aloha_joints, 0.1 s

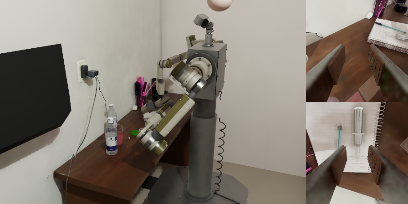R joints -15 45 -116 -104 -85 42, 390 -282 121, 0 0 -100, -49 87 0, 34. L joints 53 68 -115 12 61 -64, 390 -30 142, 64 -54 -55, -64 -76 0, 37. Camera -335 1655 878, 35 -87 -34, -93 -37 0
[0.931, 1.193, -2.015, 0.216, 1.068, -1.124, 0.44, -0.256, 0.777, -2.022, -1.814, -1.488, 0.732, 0.40]

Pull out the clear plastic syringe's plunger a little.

[0.931, 1.193, -2.015, 0.216, 1.068, -1.124, 0.43, -0.208, 0.774, -2.031, -1.771, -1.504, 0.735, 0.40]
